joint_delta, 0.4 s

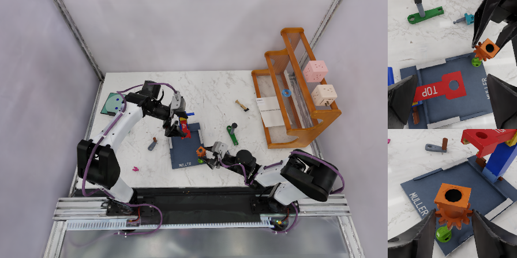R joints 52 84 10 68 -9 -11, 201 -9 104, 47 88 -9, 88 -45 16, 42. L joints -19 92 79 -53 61 62, 283 69 208, -9 -89 -45, -100 9 3, 85. Camera -167 28 953, 50 0 -87, -1 -100 -1

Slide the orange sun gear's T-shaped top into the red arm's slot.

R668630552638892543458 L599547577398534515501
